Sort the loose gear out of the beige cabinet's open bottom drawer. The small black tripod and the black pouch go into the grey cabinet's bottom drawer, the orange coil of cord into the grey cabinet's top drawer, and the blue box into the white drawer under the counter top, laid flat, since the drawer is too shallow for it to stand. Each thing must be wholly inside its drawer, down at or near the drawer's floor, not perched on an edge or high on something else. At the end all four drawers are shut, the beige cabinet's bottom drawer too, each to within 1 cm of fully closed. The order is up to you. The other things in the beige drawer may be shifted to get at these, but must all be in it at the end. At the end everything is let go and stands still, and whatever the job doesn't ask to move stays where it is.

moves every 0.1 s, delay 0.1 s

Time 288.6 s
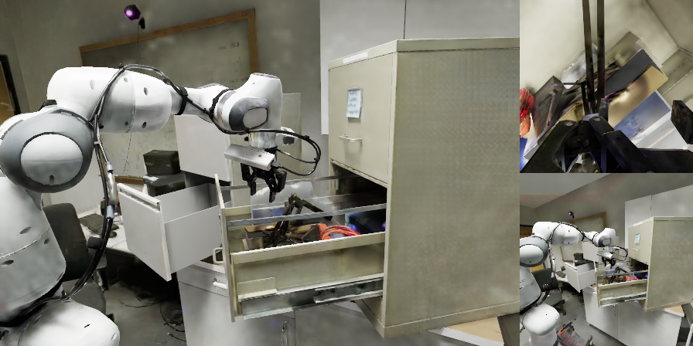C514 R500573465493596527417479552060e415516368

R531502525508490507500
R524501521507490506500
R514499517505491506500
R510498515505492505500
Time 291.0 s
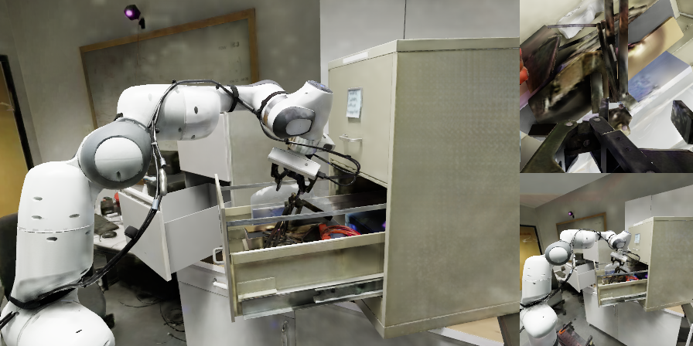C514 R517575477478589539414463536060e431523388

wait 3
R500505500
R499509500
R498524500498501500500
R496536500498501501500
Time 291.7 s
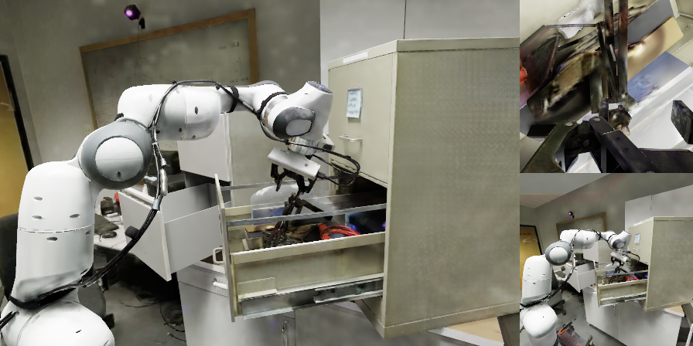C514 R517576477477589538414463536060e431523388

R496542500497501500500
R496541500
R496535499
R496527499
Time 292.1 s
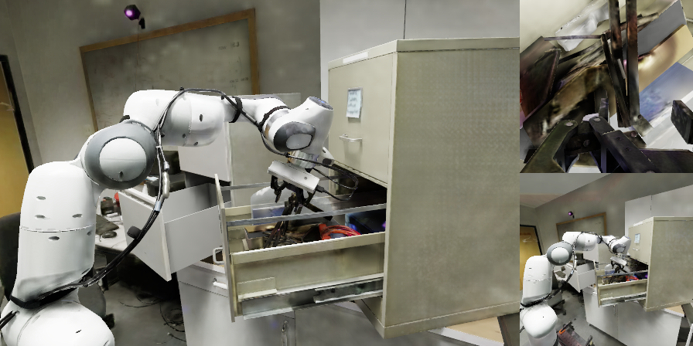C514 R516586477475590536416462537060e431524389

R496522498
R496518499
R495515499
R495514499
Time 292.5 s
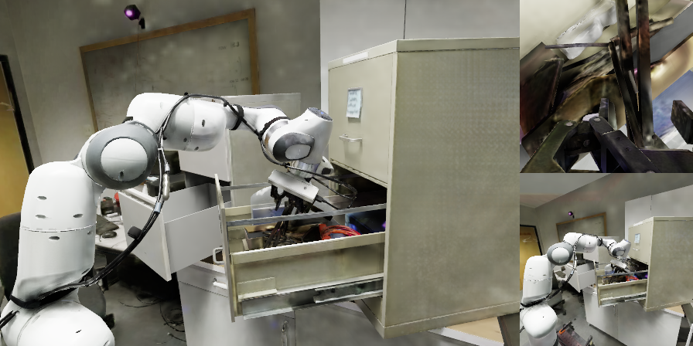C514 R516592478475590536416462538060e431524390

R495512499
R495512498
R495511498
R495510498
